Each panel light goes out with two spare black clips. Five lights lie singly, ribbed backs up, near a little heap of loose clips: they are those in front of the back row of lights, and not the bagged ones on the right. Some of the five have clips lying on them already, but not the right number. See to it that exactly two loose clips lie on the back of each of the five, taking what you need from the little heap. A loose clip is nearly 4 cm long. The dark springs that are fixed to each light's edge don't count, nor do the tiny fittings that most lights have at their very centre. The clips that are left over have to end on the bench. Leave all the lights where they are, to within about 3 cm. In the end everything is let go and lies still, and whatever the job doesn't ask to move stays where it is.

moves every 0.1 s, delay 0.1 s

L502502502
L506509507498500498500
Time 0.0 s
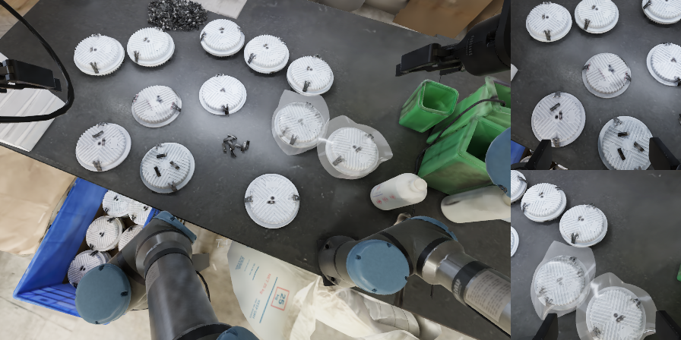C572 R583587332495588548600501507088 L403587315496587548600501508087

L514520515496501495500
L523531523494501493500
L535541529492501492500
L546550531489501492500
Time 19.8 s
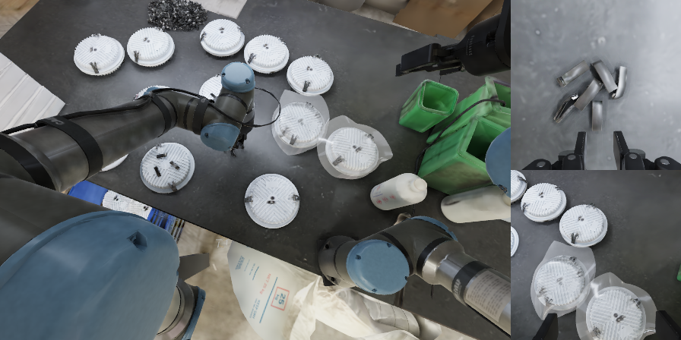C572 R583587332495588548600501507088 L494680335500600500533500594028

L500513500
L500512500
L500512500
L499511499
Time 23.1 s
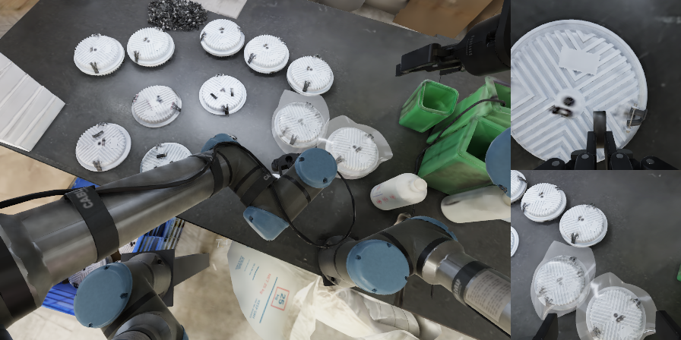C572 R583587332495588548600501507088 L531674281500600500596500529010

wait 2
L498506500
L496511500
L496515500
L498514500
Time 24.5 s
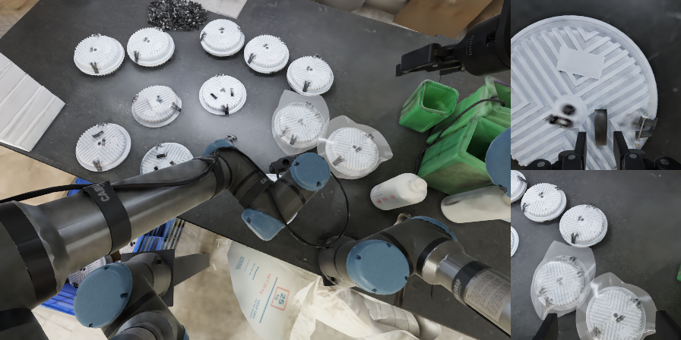C572 R583587332495588548600501507088 L530680281500600500596500529028

L495469507
L490460513
L492470511
L497487504
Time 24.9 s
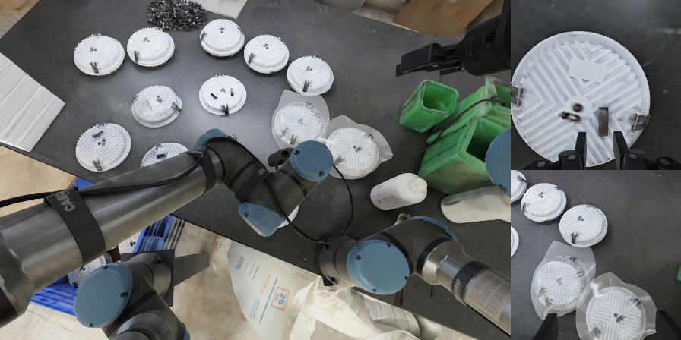C572 R583587332495588548600501507088 L528670283500600500596500529028

hold
hold
L496501508
L486503531
L468507561
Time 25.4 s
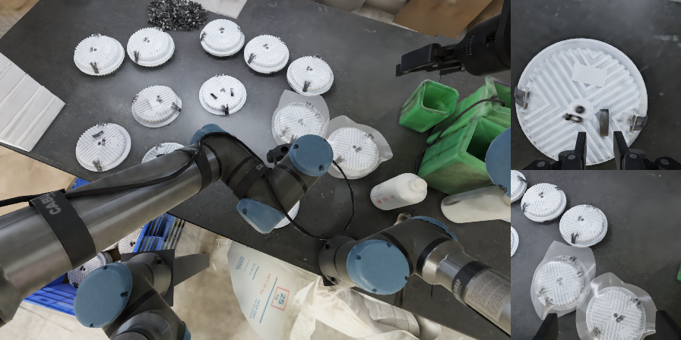C572 R583587332495588548600501507088 L526668286500600500596500529028

L450510586
L433513596500501500500
L423513594
L419513582
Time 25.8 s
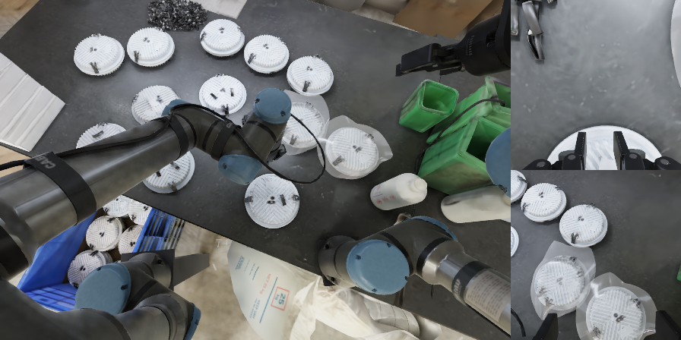C572 R583587332495588548600501507088 L507672315500600500596500528028

L428510563
L450507539
L478503517
L495501504
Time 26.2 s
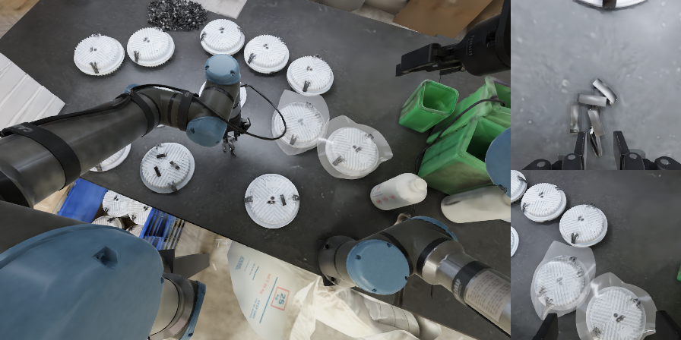C572 R583587332495588548600501507088 L484675336500600500596500528028

hold
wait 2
L500506500
L500512500
L500517500
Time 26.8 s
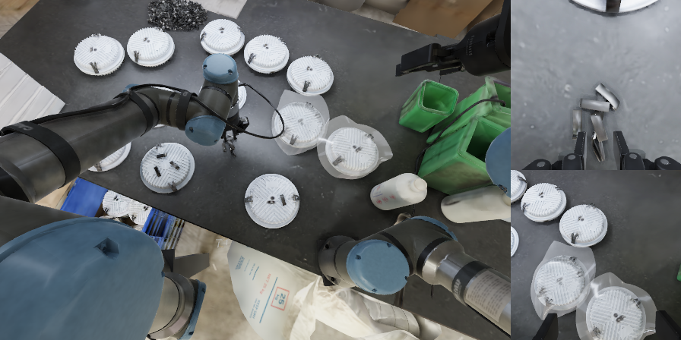C572 R583587332495588548600501507088 L483676337500600500596500528028

L500515500
L500513499
L500511499
L500510499
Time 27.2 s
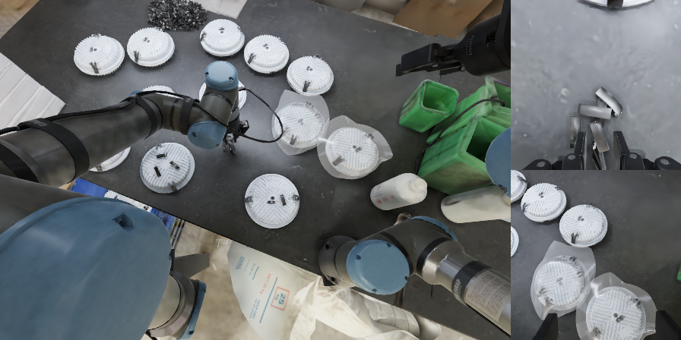C572 R583587332495588548600501507088 L483682337500600500596500528028

L500509499
L500509499
L500507499
L500506499
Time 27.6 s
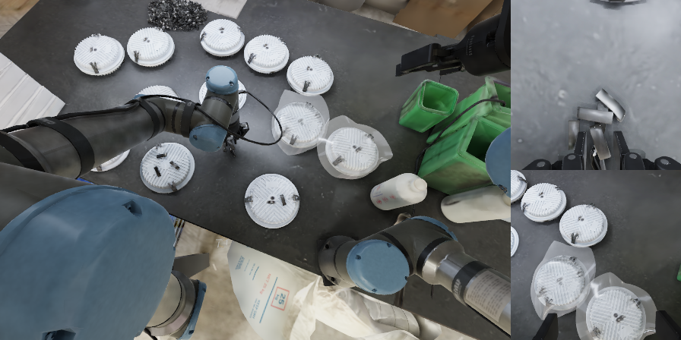C572 R583587332495588548600501507088 L483685337500600500596500528028

L500503499500501500471
L500503499500501500472
L500501499500501500472
L500501499500500500488
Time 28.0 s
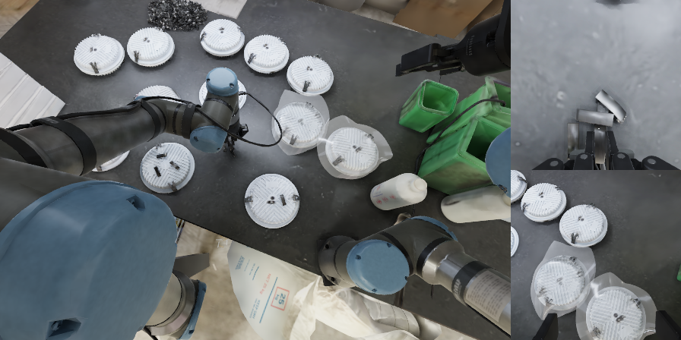C572 R583587332495588548600501507088 L483686337500600500596500527011

L500496499500500500490
L500491499500500500490
L501479498499500500490
L502470498
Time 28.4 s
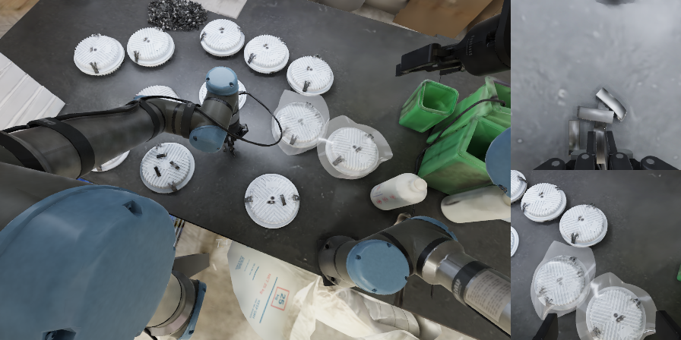C572 R583587332495588548600501507088 L483684336500600500596500527010

L507463492
L511463485
L509475488
L504489495
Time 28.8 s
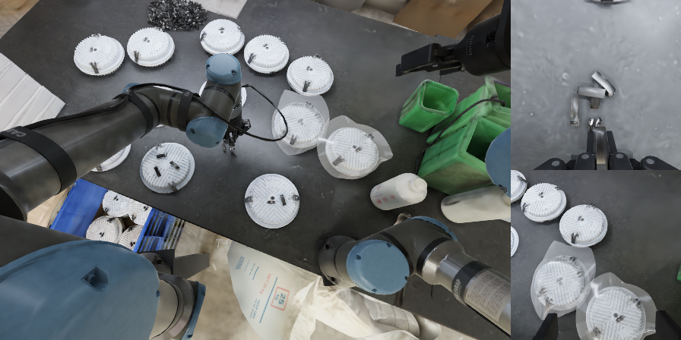C572 R583587332495588548600501507088 L485672333500600499596500527010

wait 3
L502500499501502500490
L507500494501507500490
L514501486500516500490
L521501477500524500490
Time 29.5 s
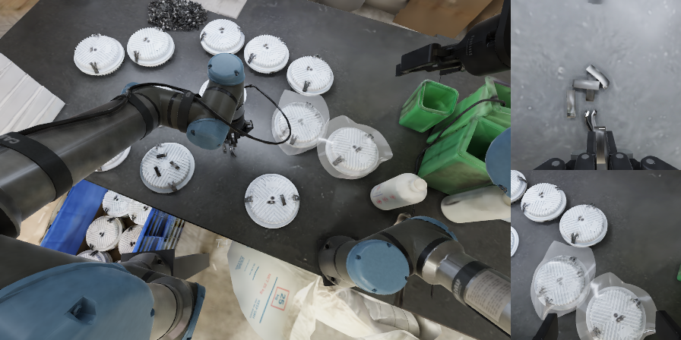C572 R583587332495588548600501507088 L488671331500600500598500522010

L527502470500531500490
L530502465501536500490
L531503462500539500490
L530503458500541500490
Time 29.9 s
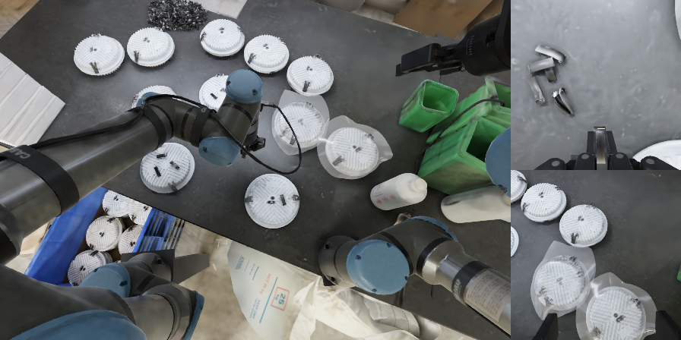C572 R583587332495588548600501507088 L498671320500600500598500482010

L529503457500542500490
L526503457501541500490
L523503459500539500490
L519502462500535501490
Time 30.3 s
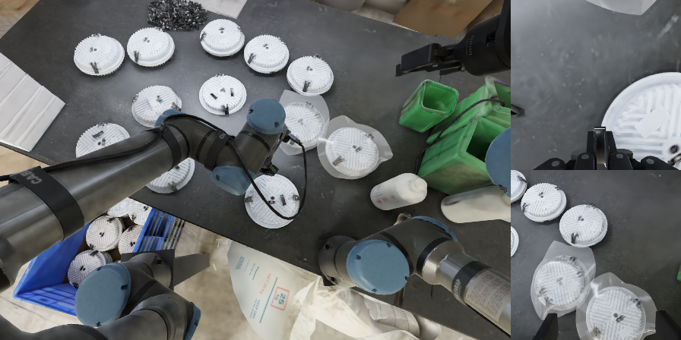C572 R583587332495588548600501507088 L508673305501600500576500435010

L515502468500529501490
L510502475500522500490
L506501485500514500490
L503500493500506500490
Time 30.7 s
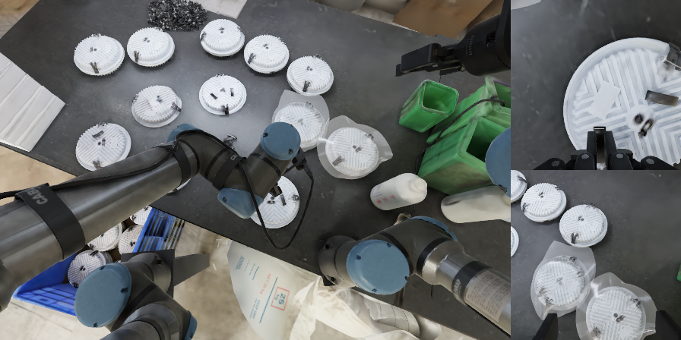C572 R583587332495588548600501507088 L514673294500600500549500413010

L501500498
hold
hold
hold
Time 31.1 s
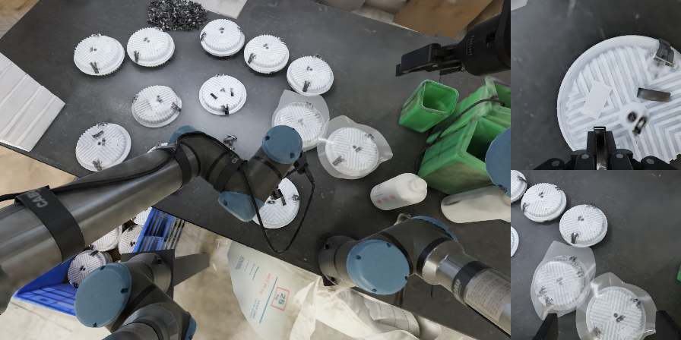C572 R583587332495588548600501507088 L514673293500600500546500411010

L500505500
L500511500
L499515499
L499514499
L499510499
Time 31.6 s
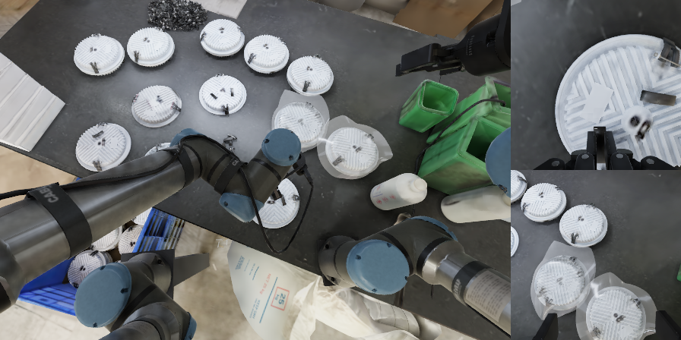C572 R583587332495588548600501507088 L514677293500600500546500411010

L500508500
L500505500500500500518
L500504500500500500518
L499501499500500500518
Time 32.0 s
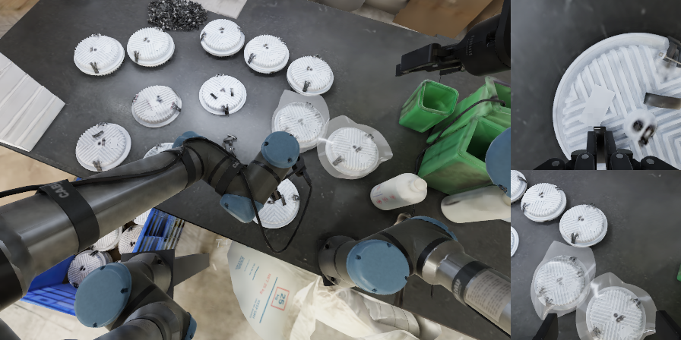C572 R583587332495588548600501507088 L514679293500600500546500411014

L499501499500500500509
L499492499
L500485500
L495469507
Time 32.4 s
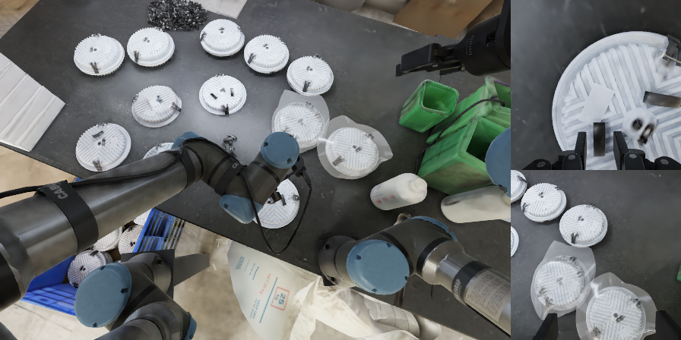C572 R583587332495588548600501507088 L514678293500600500546500411028

L490460513
L491469512
L497487505
hold
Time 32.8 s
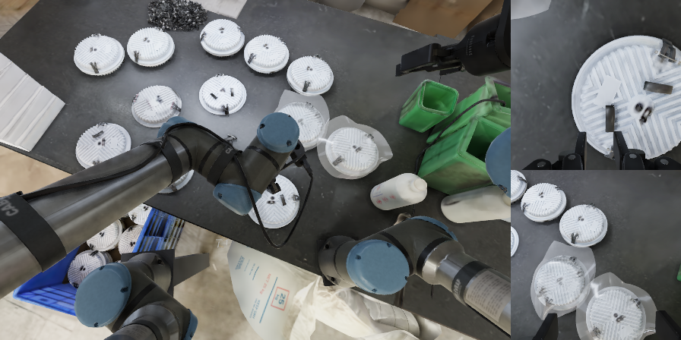C572 R583587332495588548600501507088 L512667296500600500546500411028

hold
L498501504500501500500
L493502515500503500500
L485504531500506500500
L477506545500508500500
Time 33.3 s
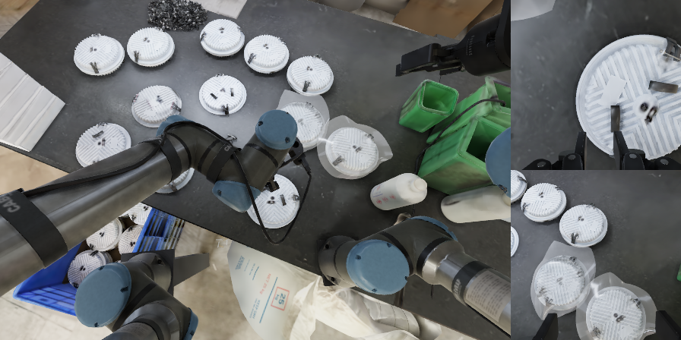C572 R583587332495588548600501507088 L510668299500600500544500410028

L468509555500510500500
L461510560500511500500
L454511562500512500500
L451511559500511500500
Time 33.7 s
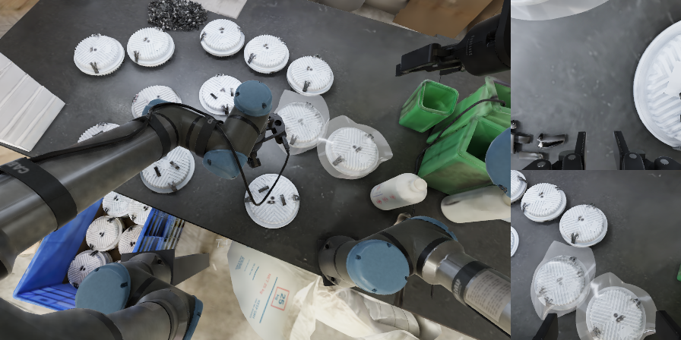C572 R583587332495588548600501507088 L498671319500600500532500405028

L450511553500511500500
L454510544500509500500
L462508533500508500500
L475506521500504500500
